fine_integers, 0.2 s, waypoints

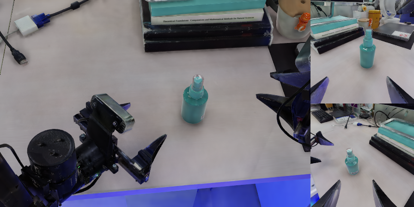R 286 -192 148, 56 72 -41, 78 -62 -2, 49. L 280 21 77, 65 -74 -18, -75 -66 2, 88. Camera -39 19 617, 55 -4 -83, -7 -100 0
28603,-19235,14840,-20686,-9845,-13250,4896,27983,2055,7660,18884,-8389,15678,8780

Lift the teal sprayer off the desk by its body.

28643,-18486,15028,-20201,-10548,-12857,4782,28388,570,7138,18495,-8967,15303,8780
